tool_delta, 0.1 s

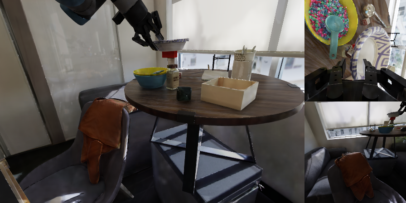R 19 3 615, 54 74 41, 59 -68 44, 34. Camera 203, -2 37 93, 100 5 0

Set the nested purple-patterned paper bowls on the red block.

R499504460500500500501
